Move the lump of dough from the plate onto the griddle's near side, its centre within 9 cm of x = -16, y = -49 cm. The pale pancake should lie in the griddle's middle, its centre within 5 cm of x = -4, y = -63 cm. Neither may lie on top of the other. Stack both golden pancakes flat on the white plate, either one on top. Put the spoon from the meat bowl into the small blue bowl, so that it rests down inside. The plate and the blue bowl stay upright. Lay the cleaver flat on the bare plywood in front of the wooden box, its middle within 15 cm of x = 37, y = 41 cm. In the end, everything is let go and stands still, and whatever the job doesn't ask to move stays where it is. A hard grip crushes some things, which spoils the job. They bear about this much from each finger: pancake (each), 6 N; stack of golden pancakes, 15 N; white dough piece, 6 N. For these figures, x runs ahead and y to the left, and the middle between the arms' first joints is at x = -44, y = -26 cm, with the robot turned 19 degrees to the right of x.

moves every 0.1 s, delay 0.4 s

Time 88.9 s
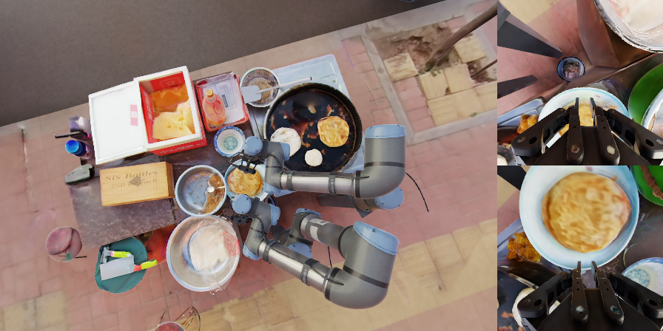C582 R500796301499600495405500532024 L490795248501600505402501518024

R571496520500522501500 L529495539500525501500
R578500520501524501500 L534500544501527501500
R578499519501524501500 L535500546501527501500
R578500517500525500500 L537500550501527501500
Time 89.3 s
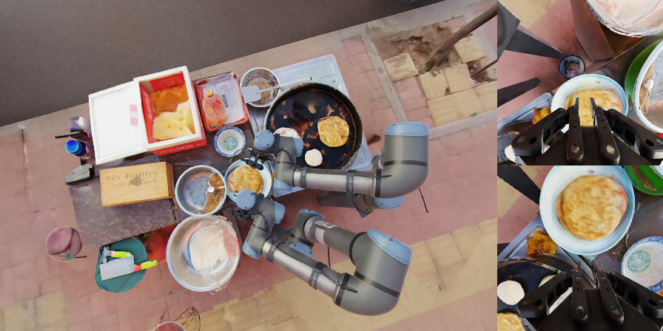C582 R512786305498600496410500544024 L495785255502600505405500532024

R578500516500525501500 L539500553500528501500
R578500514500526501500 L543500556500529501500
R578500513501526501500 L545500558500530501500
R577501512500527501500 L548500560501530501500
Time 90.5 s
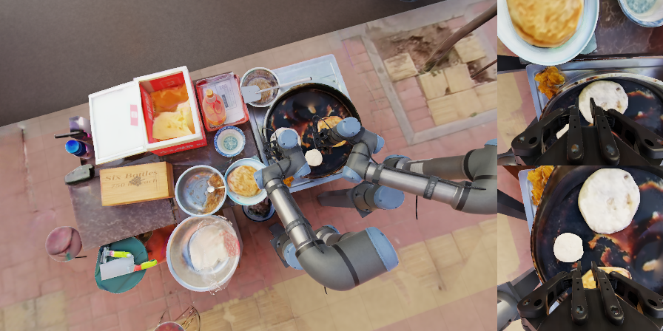C582 R594787322493600502483497598024 L540786313504600503481497598024

R549501507501523501500 L560501555500526501500
R545502507501522501500 L562501553500525501500
R543501507500522501500 L563501552500525501500
R537501507500520500500 L557501545500522500500
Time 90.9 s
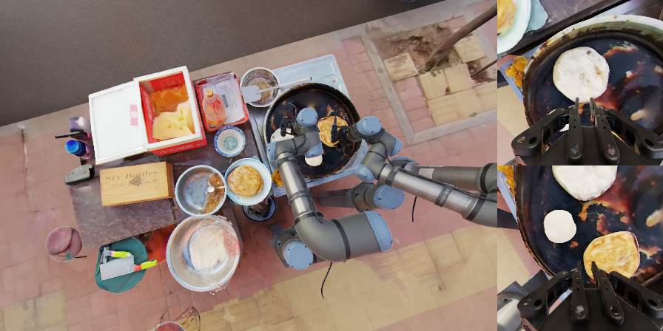C582 R614788325494600504513497599024 L560786334504600502514497599024

R532501506500518500500 L551501541500520500500
R522501504500512500500 L536501528500514500500
R516500503500509501500 L526500521501510500500
R507500501500504500500 L512500509500504500500
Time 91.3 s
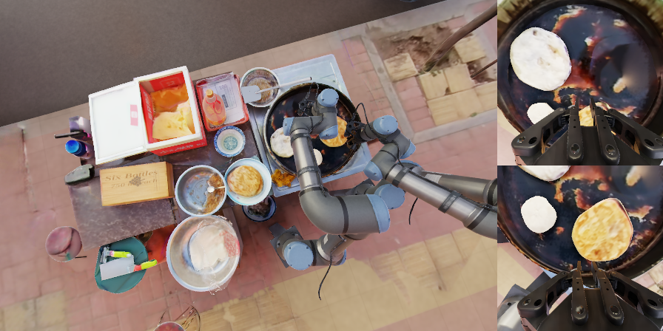C582 R630788328494600506540497592024 L582786353504600501544497590024

R503500501 L506500505
hold
hold
hold
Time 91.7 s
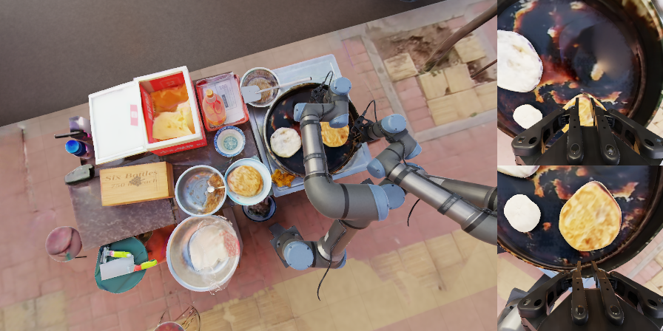C582 R638789330495600507553497585024 L594786363504600501559497581024

hold
R499505500 L501506500
R499512500 L500512500
R499526500 L500525500
R499536500 L499534500
R500539500 L499538500
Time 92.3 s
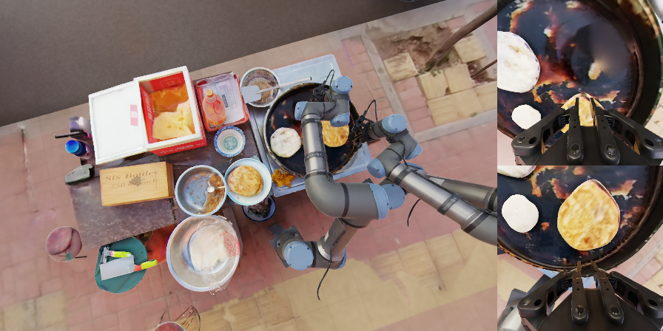C582 R638789330496600507554496584024 L594787364504600501559497581024

R500536500 L499535500
R500527500 L499527500
R500522500 L499521500
R499513501 L499513499
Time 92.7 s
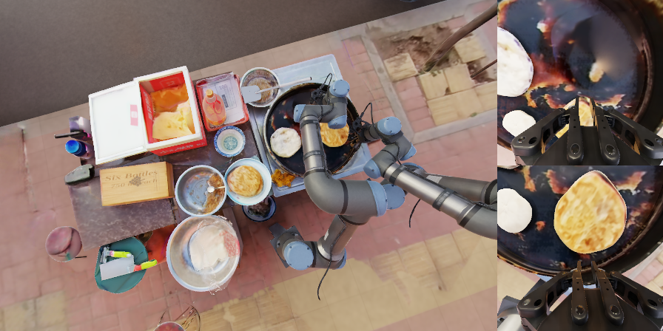C582 R638798330495600507554496584024 L595795364504600501559497581024

R497509502 L499509499
R496503503 L499504499
R495501504 L499502500
R496500504
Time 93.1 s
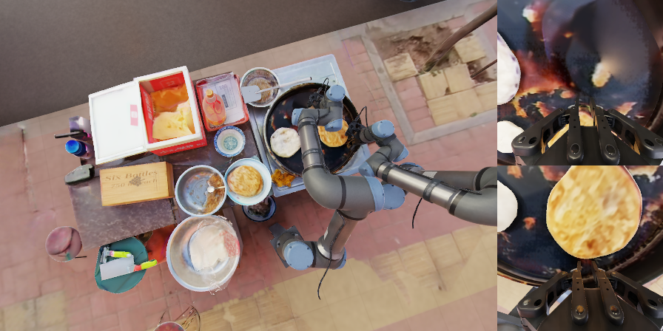C582 R638807330496600507554497584024 L594804365504600501559497581024

R497500502
R498500501
hold
hold
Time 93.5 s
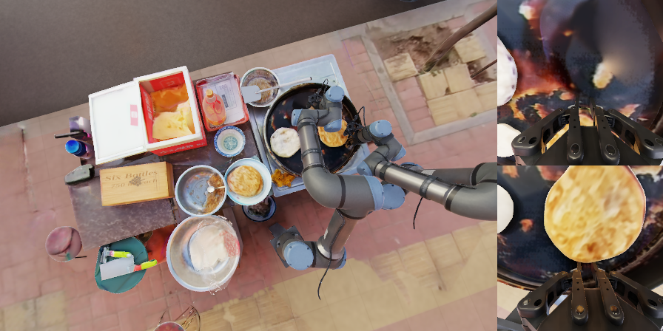C582 R637809331496600507554497584024 L594806365504600501559497581024

hold
R501500499 L502500498
R502500498 L504500497
R503500497 L505500496
R503500497 L506499496
R503500498 L504499496
L503499498
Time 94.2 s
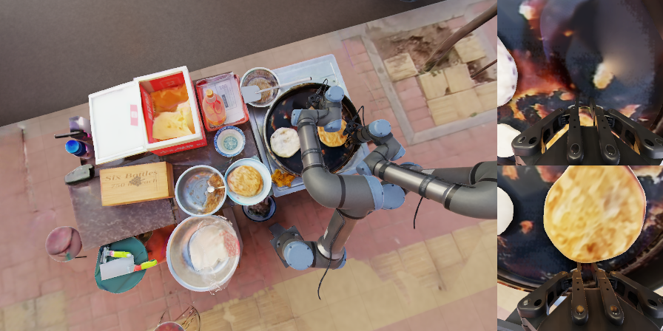C582 R636809332496600507554497584024 L594806364504600501559497581024

L501499498
hold
hold
hold
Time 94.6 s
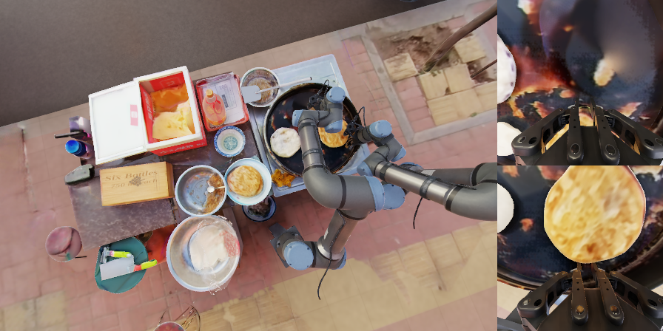C582 R637809331496600507554497584024 L595806363504600501559497581024

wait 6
R499500501 L501500500
R498500501
R498500501
R498500501
R499496501 L501496500
R499492501 L501493500
R499484501 L500484500
R499478501 L500479500
R499470501 L500470500
R499466501 L500467501
R499467501 L500467501
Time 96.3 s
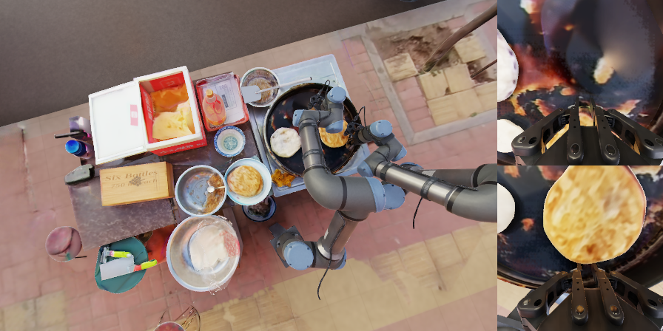C582 R637807331496600507554497584024 L596805363504600500559497581024

R499471501 L500471501
R499479501 L500479500
R499485501 L500485500
R499493501 L500493500
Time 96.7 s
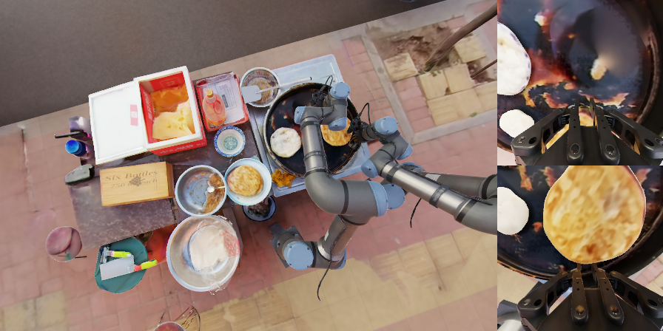C582 R637797331496600507554497584024 L596795363504600500559497581024

R499496501 L500497500
hold
hold
hold
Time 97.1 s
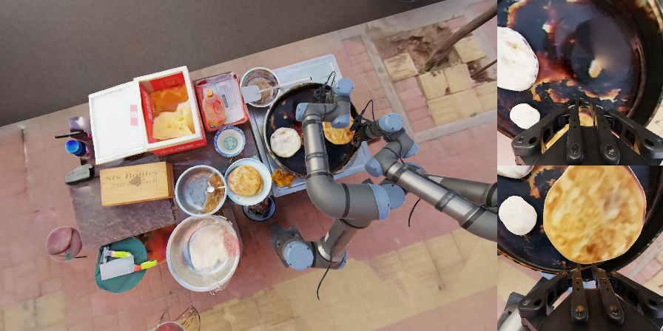C582 R637790331496600507554497584024 L596787363504600501559497581024

R496499499500497501500 L494500496500498500500
R492499498500495501500 L488500492500496500500
R483499495500490500500 L473500481500491500500
R477499494500487500500 L463500474500487500500
R466499491500481500500 L449500461500481499500
R460499491500478500500 L442500455500477499500
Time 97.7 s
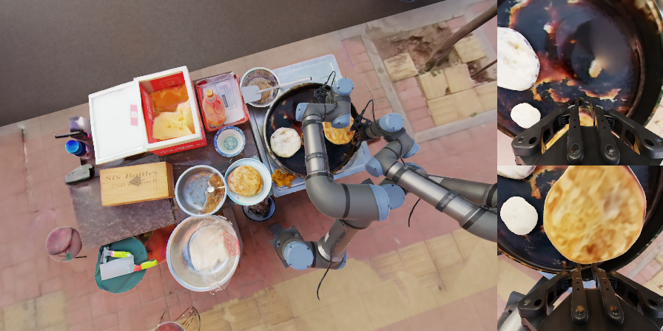C582 R636790331496600507553497585024 L595787362504600501558497581024

R452499489500475500500 L435500448500474499500
R450499490500474500500 L435500446500474500500
R447498490500473500500 L435500444500474500500
R445499490500473499500 L437500444500474499500
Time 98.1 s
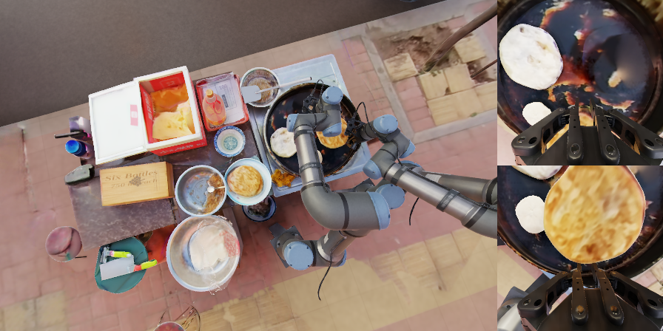C582 R628790328495600505537497593024 L581787351504600501543497590024

R443499490500473499500 L440500444500473499500
R442499490500473499500 L442500444500473499500
R440499491499473500500 L444500443500473500500
R438499490499474500500 L445500443500474500500
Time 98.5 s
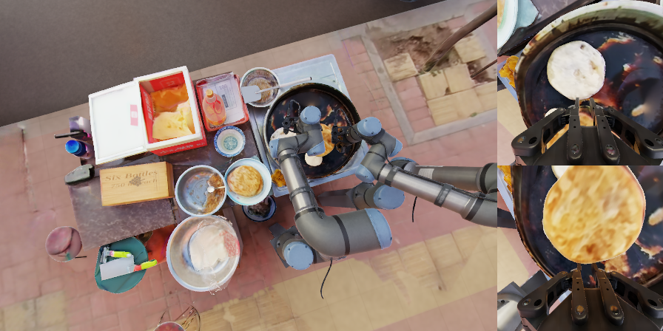C582 R610789324494600503505497600024 L558787331504600502512497599024

R436500489499474500500 L448500444500473499500
R434500488500473500500 L450500445499473499500
R432500488500473499500 L452500446500473499500
R431500487500473499500 L454501446499474500500
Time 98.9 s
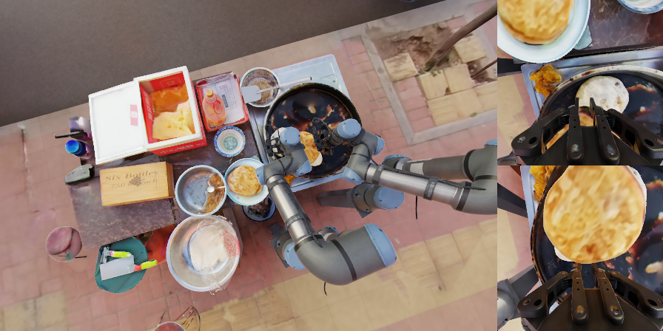C582 R589789321494600501472497596024 L538787310504600503478497598024

R429500486499474499500 L456501447500474500500
R429500485499473500500 L457500448500473499500
R427500483499473499500 L459500449500473499500
R426500481500473499500 L460500451500473499500
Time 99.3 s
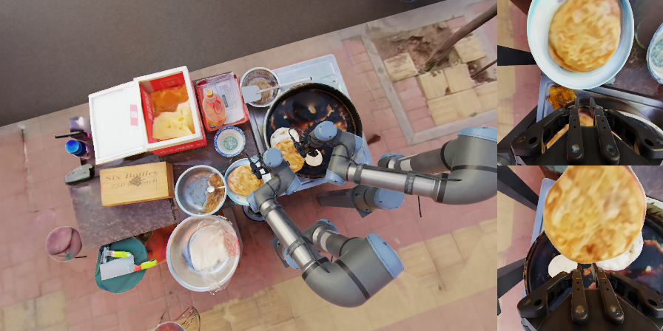C582 R566789316495600499442498581024 L521787290503600504447498585024

R425501480500474499500 L463501453499474499500
R425502479499474500500 L464501455500474499500
R433506479499477499500 L468505461500477499500
R440510480499480499500 L470509466500480500500
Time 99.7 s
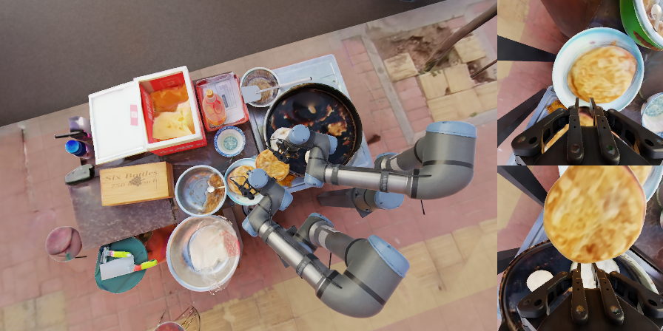C582 R540789311496600497418499558024 L506787271503600505422499563024

R455516483500486499500 L476515476500486500500
R463520486500490500500 L480519481500490500500
R479523490500495500500 L487522489500495500500
R486523493 L491522493
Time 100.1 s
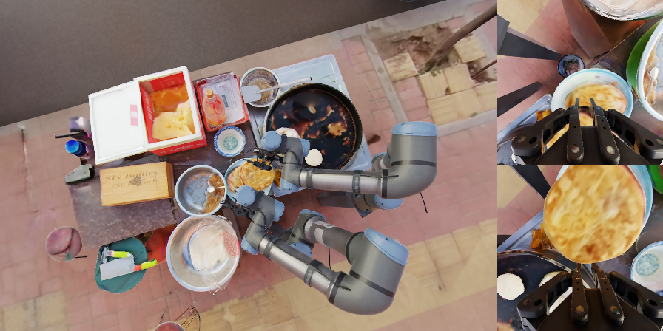C582 R514790303498600495405499530024 L494788255502600505407500537024

R495519495 L496519497
R497516496 L497515497
R500510497 L499510499
R500508498 L499507500
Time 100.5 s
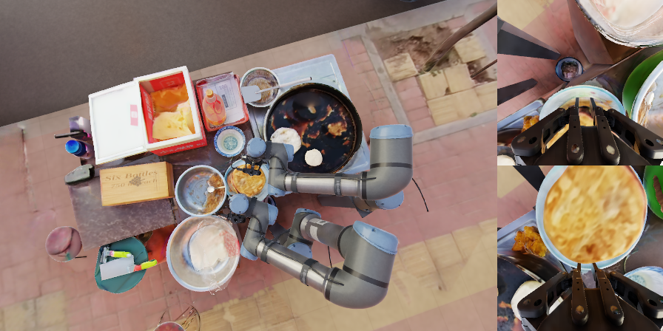C582 R502796299498600495402499519024 L487795249501600505403500526024

R502503501 L499502498
R502501503 L498499495
R503497505 L497496493
R503495506 L497495492
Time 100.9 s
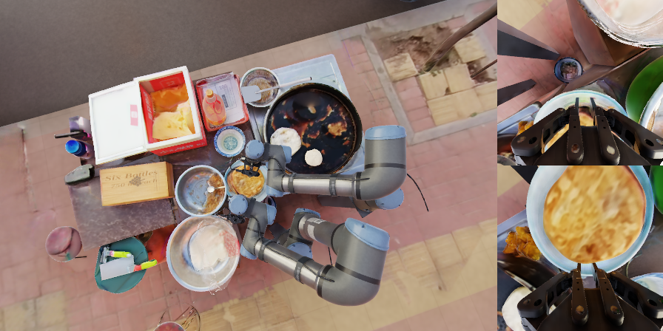C582 R501801298498600495402499519024 L486800248501600505403500525024

R502495505 L498496495
R501497502 L498498497
hold
hold
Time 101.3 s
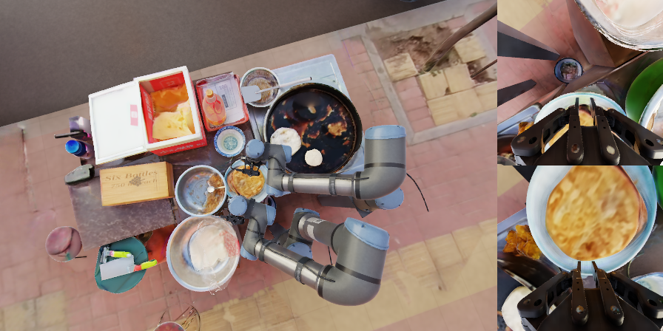C582 R502801300499600495402500519024 L486799247501600505403500526024

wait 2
R500495500 L499497500
R500491500 L499493500
R500482500 L500485500
R500475500 L500479500
R503470500500506500500 L500472500
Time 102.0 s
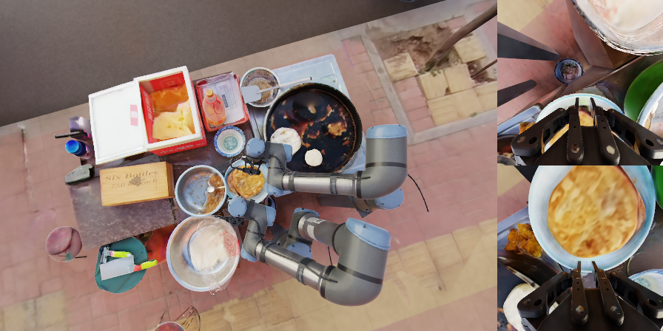C582 R502800300499600495402500519024 L486799246501600505403500525024

R506470500500513499500 L499469500
R513477500500528499521 L498469501500501500500
R517484500500539499521 L497470501500502499500
R525493500501553499521 L493477504501507498510
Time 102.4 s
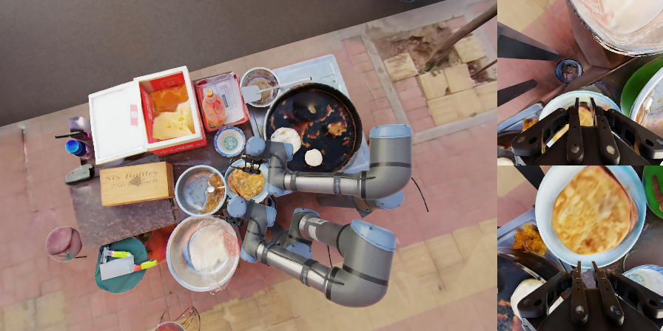C582 R502794300499600495402500519024 L486793246501600505403500525024

R528498500501559498508 L489482507503511497510
R530500500501564498500 L482492510504517496509
R530501500501564498500 L479496512505520494500
R530500500501564498500 L477501513505523494500
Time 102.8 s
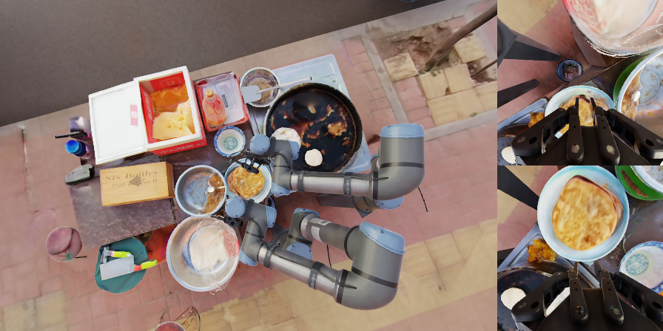C582 R507786300498600496415501553041 L485783246502600505404501527024

R530501500501563498500 L477501514506523493500
R529501499499563498500 L476502514506523494500
R530503499499564498500 L475501514505523493500
R530504499497564499500 L476502513505523494500
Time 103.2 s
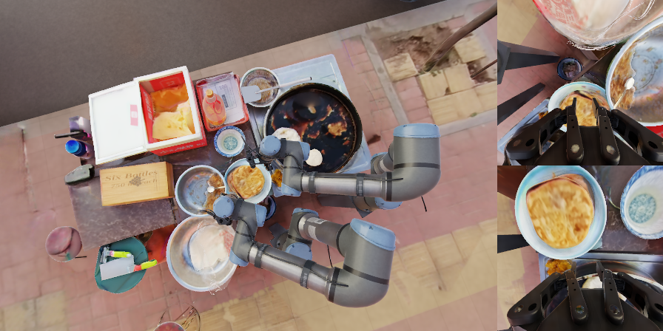C582 R518785300498600499478501598044 L479779250509599509412504547034

R530505500496564499500 L476501513505523494500
R530506500495563500500 L477502514506523494500
R530506500495564500500 L476501514506524493500
R530506499496564500500 L477502514506524493500
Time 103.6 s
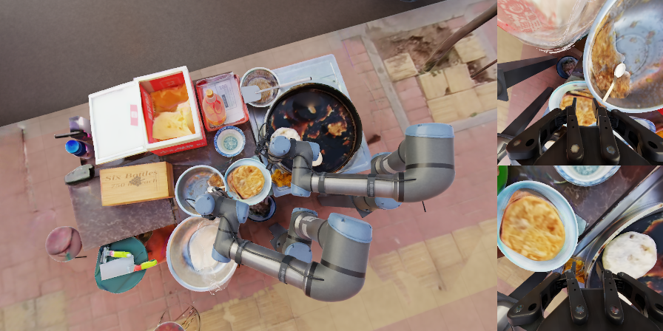C582 R528786300500600499555501584044 L470780254520597512429506571034

R530506500496564500500 L476501513505524494500
R527506500496557500500 L479502512505521495500
R524505500496551500500 L481501511504519495500
R517503500497536500500 L487502508503513496500
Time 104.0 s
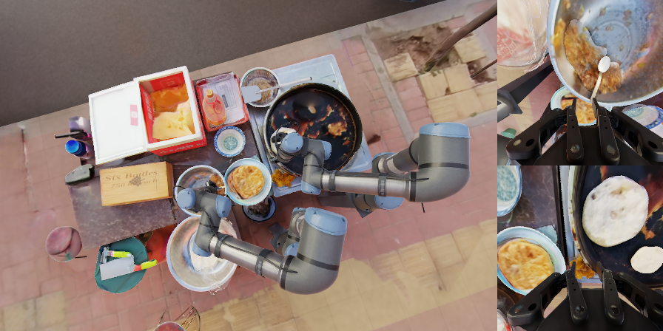C582 R539788300497600494598504518044 L461780259531594512453504588034

R512503500498525500500 L491501506502509497500
R506502500499511500500 L496501502501504499500
R503501500500505500500
hold
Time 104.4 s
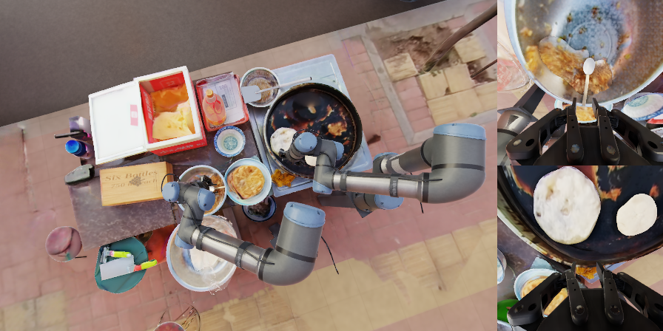C582 R548789300492599493587503451044 L453780263540591508478501597034

hold
hold
hold
R500508500
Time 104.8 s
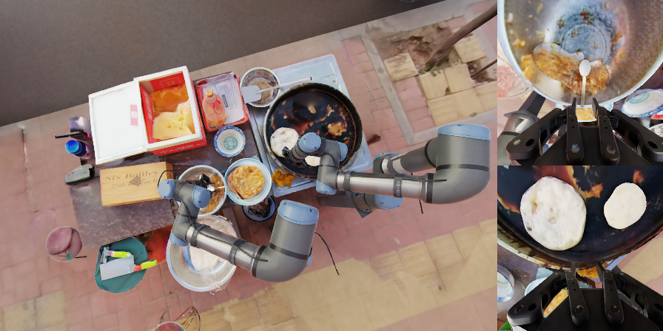C582 R550789300491599493578503438044 L452780264541591507483500599034

R500514500
R500528501
R500537501
R500541501
R500537501
R500527501
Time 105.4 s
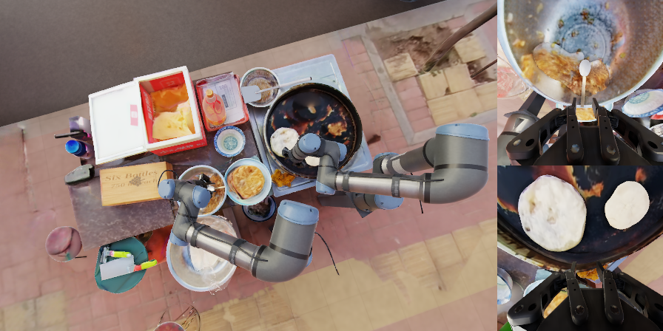C582 R550792300491599493578503438044 L452780264541591507483500599034

R500521502
R499511505
R498507509
R493501514
